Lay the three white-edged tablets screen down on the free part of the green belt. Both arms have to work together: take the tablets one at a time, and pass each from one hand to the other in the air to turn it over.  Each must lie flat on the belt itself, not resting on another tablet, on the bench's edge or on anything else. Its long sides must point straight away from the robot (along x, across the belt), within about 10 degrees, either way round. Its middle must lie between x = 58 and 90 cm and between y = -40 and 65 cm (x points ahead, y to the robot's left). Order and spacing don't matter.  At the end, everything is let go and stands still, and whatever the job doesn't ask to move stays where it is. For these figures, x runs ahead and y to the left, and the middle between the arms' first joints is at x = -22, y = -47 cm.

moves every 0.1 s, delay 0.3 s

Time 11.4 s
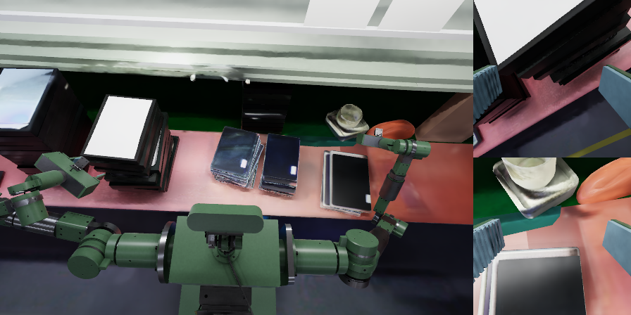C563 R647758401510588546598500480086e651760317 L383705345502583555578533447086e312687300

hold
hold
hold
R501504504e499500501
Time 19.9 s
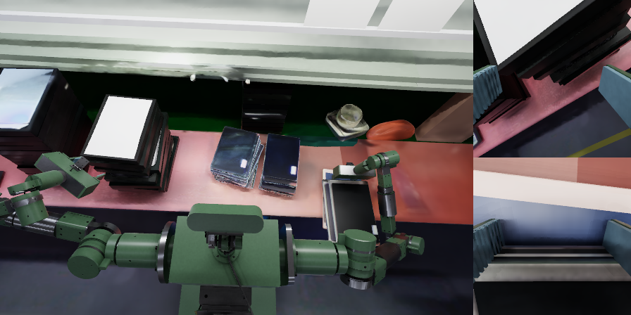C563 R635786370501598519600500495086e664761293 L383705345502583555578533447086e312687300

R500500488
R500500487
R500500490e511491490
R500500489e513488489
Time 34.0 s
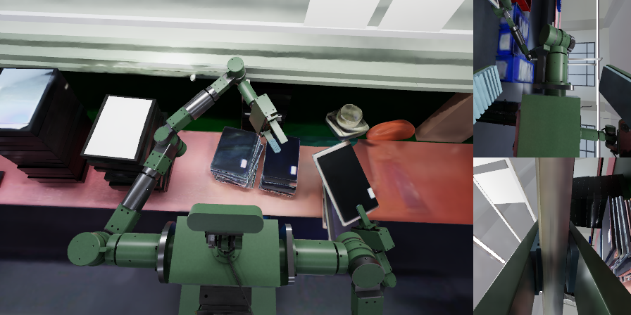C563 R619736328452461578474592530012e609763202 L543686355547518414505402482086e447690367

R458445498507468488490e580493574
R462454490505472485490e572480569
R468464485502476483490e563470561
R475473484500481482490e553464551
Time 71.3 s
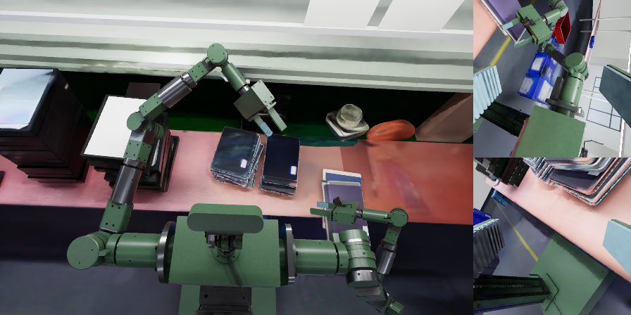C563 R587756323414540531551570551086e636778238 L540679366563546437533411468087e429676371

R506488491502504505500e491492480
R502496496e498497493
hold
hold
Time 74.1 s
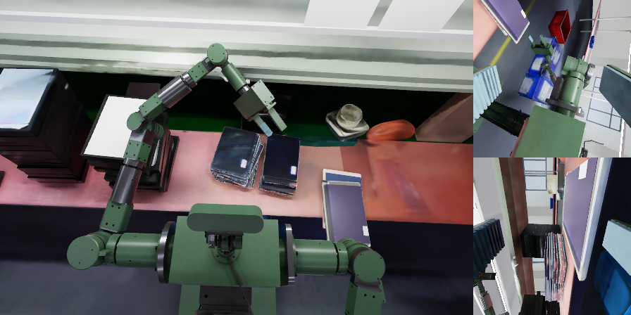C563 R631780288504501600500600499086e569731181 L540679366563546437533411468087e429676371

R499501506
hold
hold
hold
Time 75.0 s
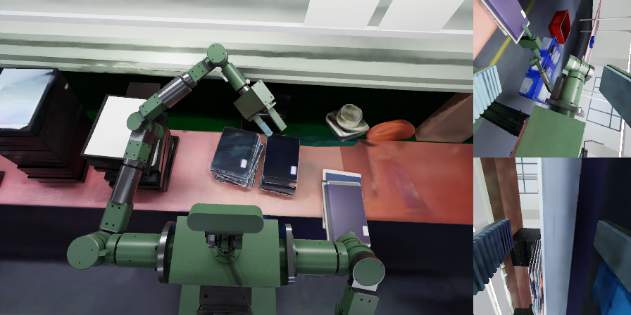C563 R629788305506500600499600500051e567746189 L540679366563546437533411468087e429676371

R500500500500500500479
R500500500500500500489
R500500500500500500489
R500500500500500500489
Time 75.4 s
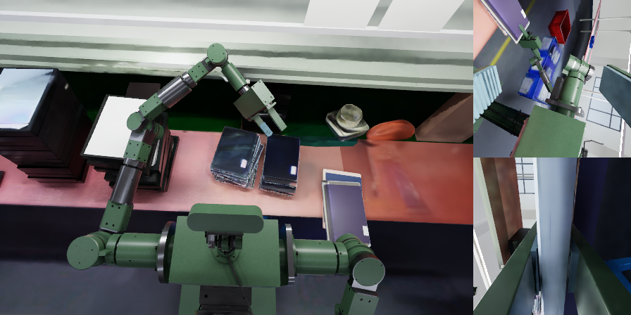C563 R629788305506500600500600500012e567746189 L540679366563546437533411468087e429676371

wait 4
R500497500
R500493500
R500487500
R500483500
R500476500e493491497
R500472500e492489497
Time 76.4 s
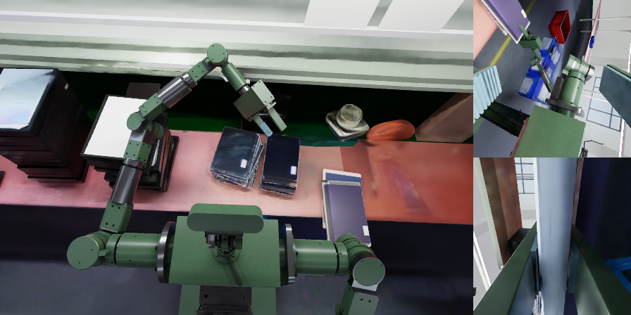C563 R629786305506502600500600498012e566744188 L540679366563546437533411468087e429676371

R500472499
R500473499
R500484500
R500495500
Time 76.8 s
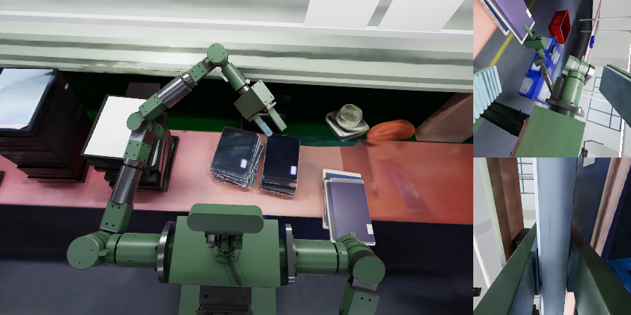C563 R629776304506502600500600498012e565740186 L540679366563546437533411468087e429676371

hold
hold
hold
R497494506503498501490e505506501
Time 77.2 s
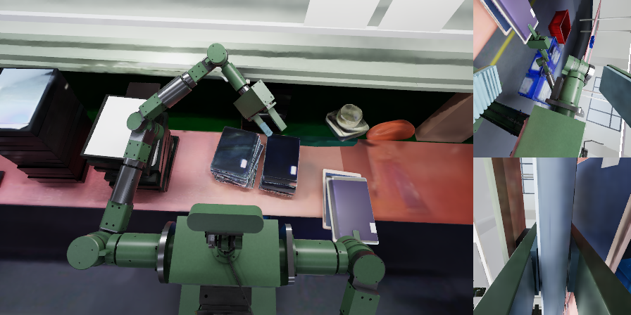C563 R629772304506502600500600498012e566738185 L540679366563546437533411468087e429676371

R489481523509491504490e521520505
R478463542516482507490e543537511
R467445551522474508490e561550521
R458432548524467507490e574556534
R452426538524462505490e584554547
R451426523521460502490e587546557
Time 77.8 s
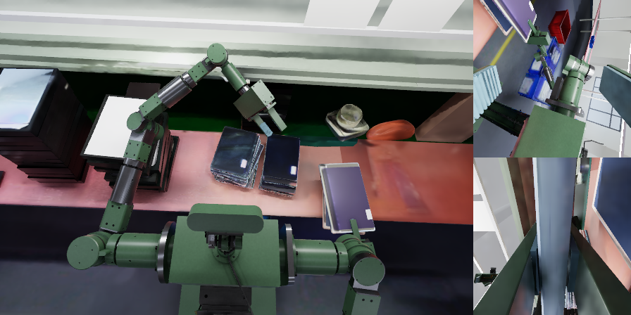C563 R623760317489484598491599515012e578748189 L540679366563546437533411468087e429676371

R454433507517461498490e584533563
R461445495514465494490e576520563
R470458490510471492490e564509557
R480472489507478492490e548501544
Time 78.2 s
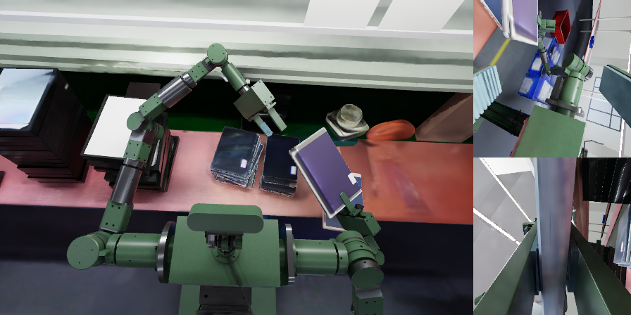C563 R600726332437453561468588535012e615769209 L540679366563546437533411468087e429676371

R489485493504488495490e528499527
R496494498501496498490e511499509
hold
hold
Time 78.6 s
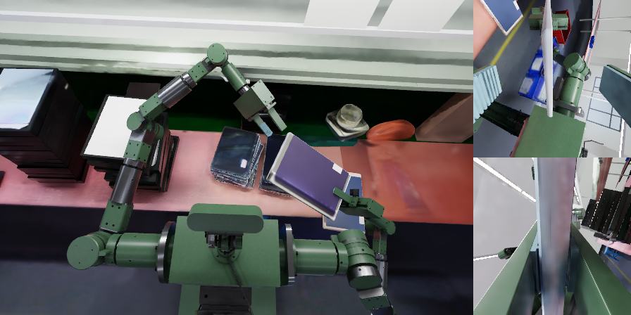C563 R590713327416456531466588533012e637773227 L540679366563546437533411468087e429676371

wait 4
L513510490e505505500
L537528467e513513500
L540531461e514514500
L518515480e508507499
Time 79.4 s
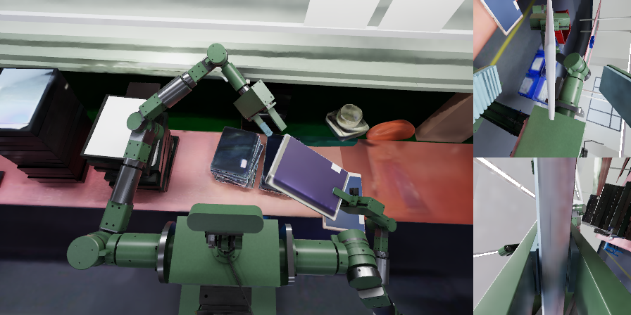C563 R590713327416456530465588533012e639773228 L541680365563546437533411468087e429677371

L503503497
hold
hold
hold
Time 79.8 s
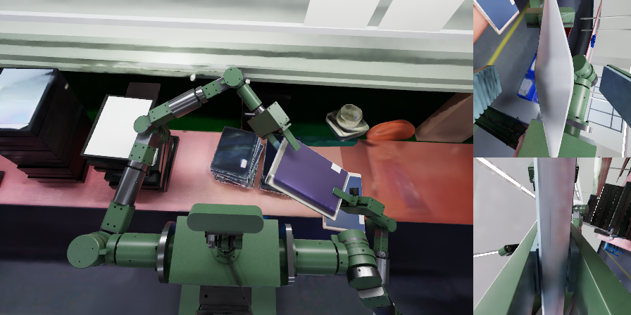C563 R590713328416456530465588533012e639773228 L551689353562546437533411467087e433681371

L500500500500500500460
L500500500500500500460
L500500500500500500460
L500500500500500500460
L500500500500500500461
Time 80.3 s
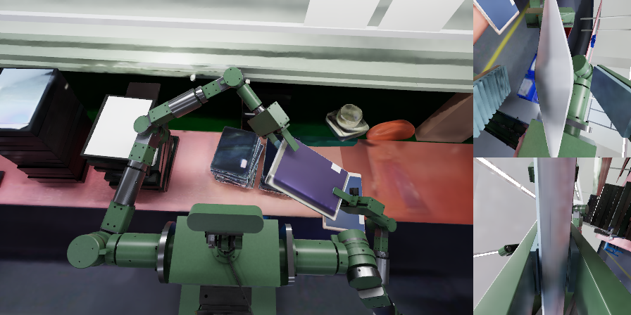C563 R590713328416456530465588533012e639773228 L551689353562546437533411467052e433681371

L500500500500500500479
L500500500500500500489
L500500500500500500490
L500500499500501500490
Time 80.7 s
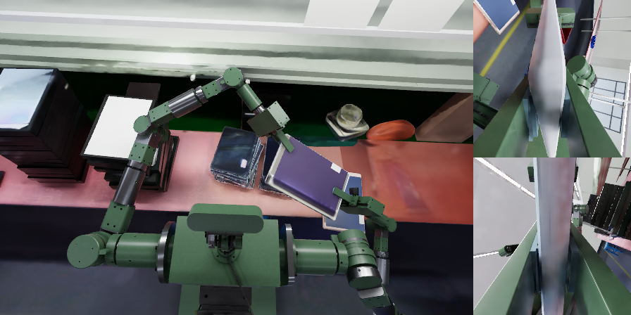C563 R590713328416456531466588532012e639773228 L551689353562546437534411468012e433681371

hold
hold
hold
hold
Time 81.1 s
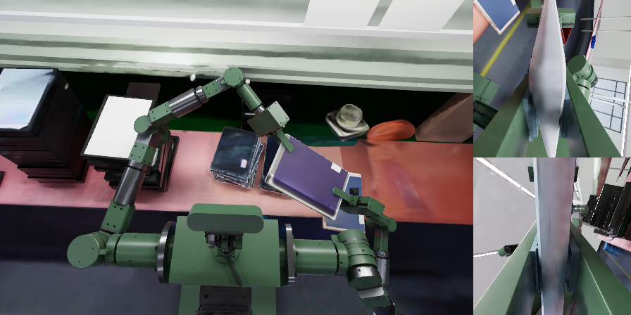C563 R590713328416456531466588532012e639773228 L551689353562546437534411468012e433681371

R500500500500500500540
R500500500500500500540
R500501500500500499540
R500501500500500499540
R500501500500500500525
R500501500500500500507
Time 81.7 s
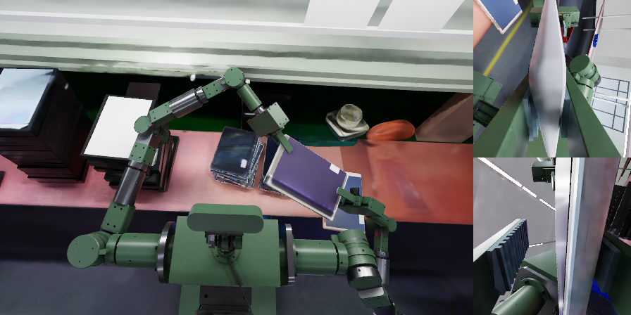C563 R590712327416455530465588533061e639773228 L551691353561548437534412467012e433681371

hold
hold
hold
hold
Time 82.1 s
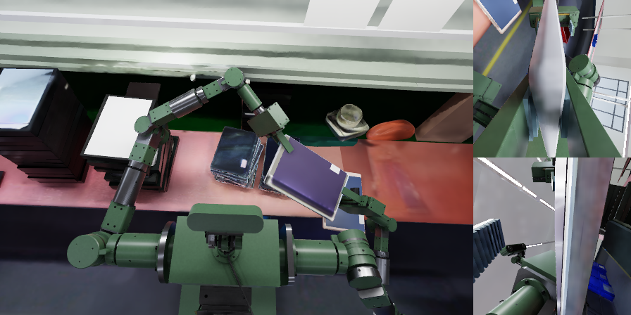C563 R590712327416455530465588533085e635772224 L551690353561547437534412467012e433681371

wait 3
R509505501500507503500e486500484
R530520499499523508500e454494448
R548534493497536508500e430481423
R542532489495531505500e439477436
R518515492496513502500e473486472
R503503498
hold
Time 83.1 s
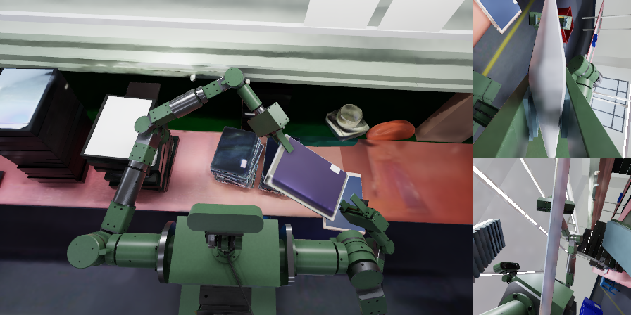C563 R606723325439450561473586544085e620769209 L551690353561547437534412467012e433681371

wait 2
R507510500498505501500e490496492
R524539498491519503500e464481471
R542573486481534502500e434460451
R551598462472542500500e415440446
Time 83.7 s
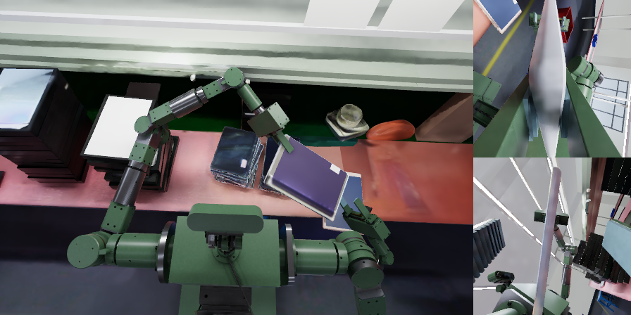C563 R607724324442450564475586544085e608762200 L551690353561547437534412467012e433681371

R548603436467542496500e411428456
R535587424469535494500e423431472
R518554440478521496500e450452487
R506520474491508499500e480481496
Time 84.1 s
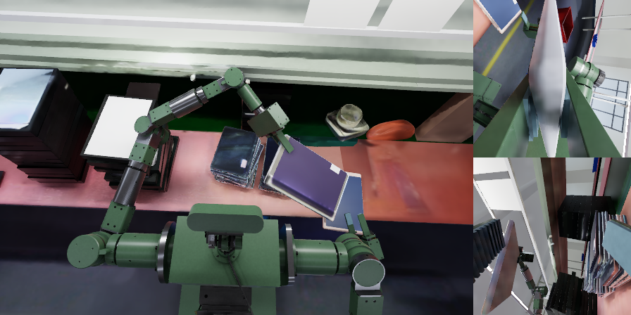C563 R624756313483474595492597525085e586748187 L551690353561547437534412467012e433681371

R501503495
hold
hold
hold
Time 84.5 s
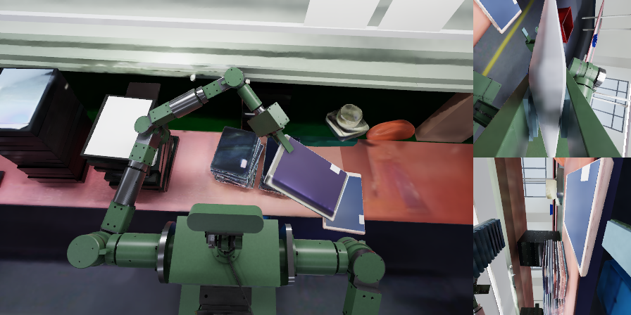C563 R631776293509501600500600500085e567731181 L551690353561547437534412467012e432679371

L487503509507500503490e491490500
L450509532525502510490e470463498
L404507560543503520490e447434490
L366489578551501529490e432419476
L349464576548498532490e430421464
L361451556537496529490e440437460
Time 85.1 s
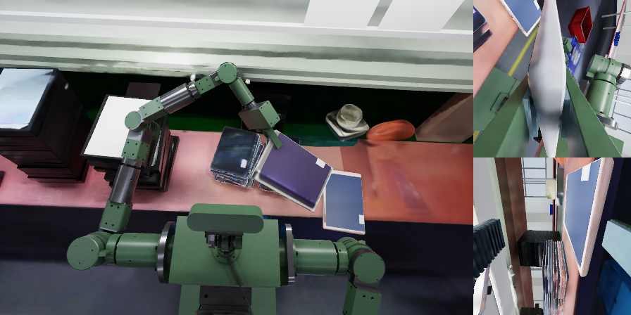C563 R631776293509500600500600500085e567731181 L530694367550575457544435438012e421666368

L408461529521496519490e463462470
L464482510508498507490e485486487
L494496502
hold
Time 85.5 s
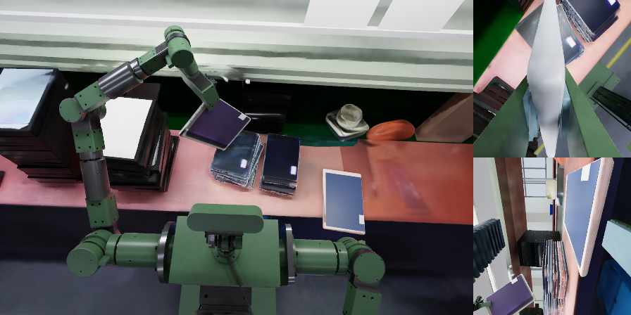C563 R631776293509500600500600500085e567731181 L476677394517598508560496420012e398642358

hold
hold
hold
hold
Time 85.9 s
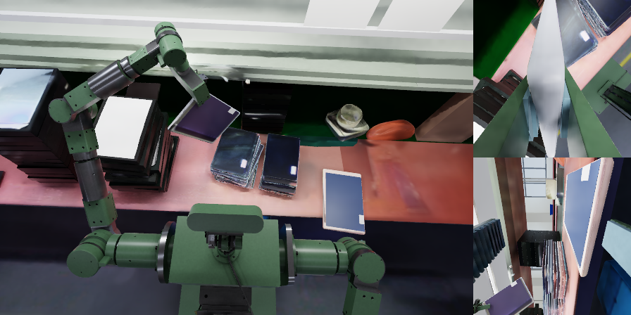C563 R631776293509500600500600500085e567731181 L475677394516598509559498420012e396639356

L500505505501499502490e503500501
L501521517505497507490e511502503
L502540532511496513490e520504506
L501553543516496518490e529506507
L499560550519499522490e536508508
L499563551521503525490e542511508
L501561548522508526490e545513508
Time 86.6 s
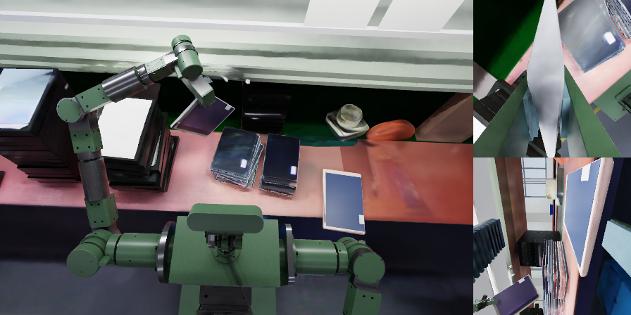C563 R631776293509500600500600500085e567731181 L476692407499597525562521424012e404641358

L505556541521514526490e544515506
L509551533519517525490e542516504
L512546524515518522490e538516502
L513540515510518518490e531514501
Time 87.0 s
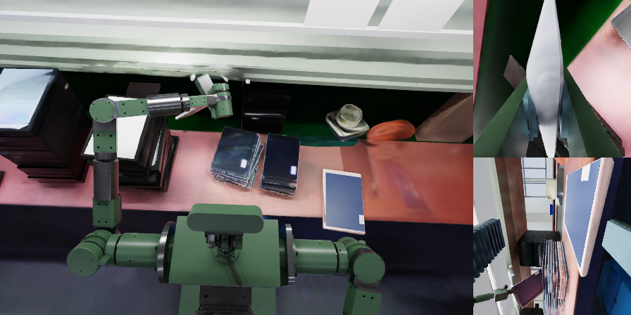C563 R631776293509500600500600500085e567731181 L478719427472577558538564433012e420646360

L510530508506514514490e523511500
L506517504504508508490e514506500
L502506502502503503490e505502500
hold
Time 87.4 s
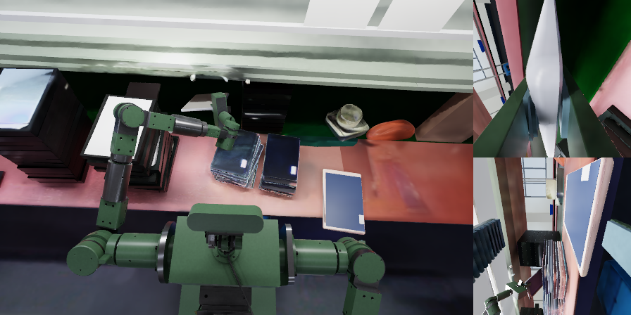C563 R631776293509500600500600500085e567731181 L483736434472558577502580441012e433651360

L499498501
L499498501
hold
hold
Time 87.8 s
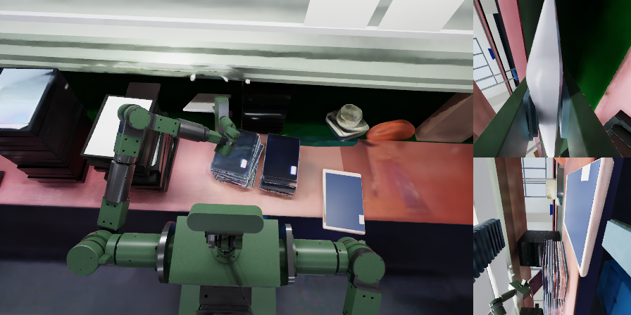C563 R631776293509500600500600500085e567731181 L484738435473556579499581442012e435654361

L495502508501499500490e498503503
L481511528505497498490e492513509
L461523549509495498490e485526517
L443535561510495499490e480537521
L431545561510496501490e477543522
L425551553509497503490e476547520
L430552541507499505490e478545516
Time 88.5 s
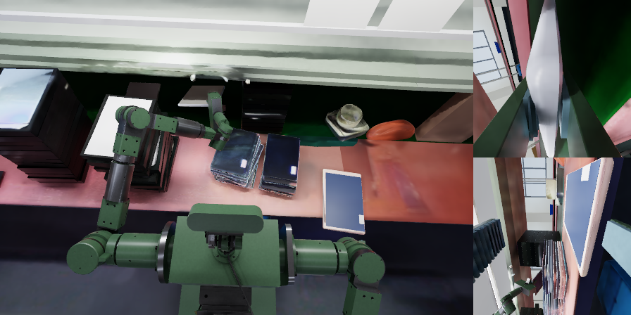C563 R631776293509500600500600500085e567731181 L470747454470547583505588452012e431663366

L443545527504501505490e483537511
L464529513501501504490e488522506
L486511504e495509502
L499502500
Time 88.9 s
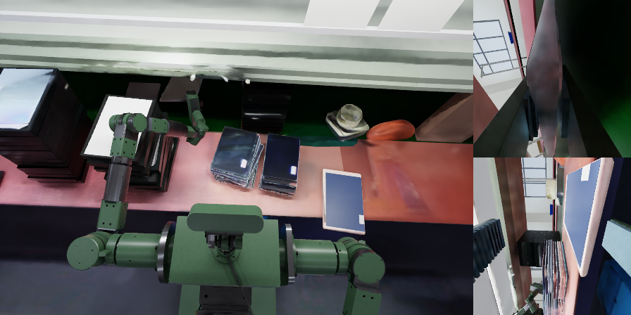C563 R631776293509500600500600500085e567731181 L441767474466536587501593462012e423679373

L500500500
hold
hold
L500504499499500499540
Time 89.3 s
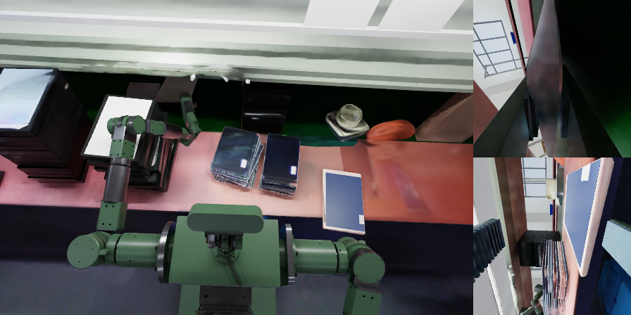C563 R631776293509500600500600500085e567731181 L438770475466535587499593463012e421683374

L500507499498500499540
L500510499497500500540
L500512500496500500540
L501514500494500500525
L501515499494500500507
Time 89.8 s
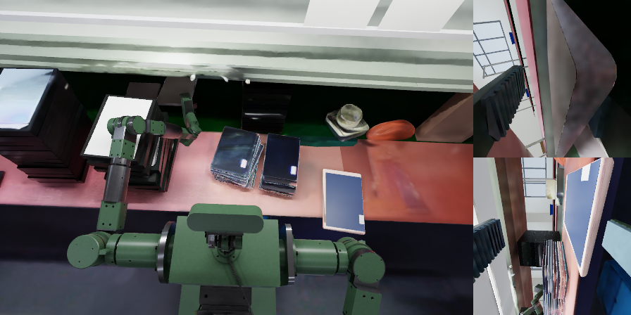C563 R631776293509500600500600500085e567731181 L438772475466537587500592461061e421684374

L500510499496500500500
L500510500496500500500
L501514500495500499500
L500511499496500499500
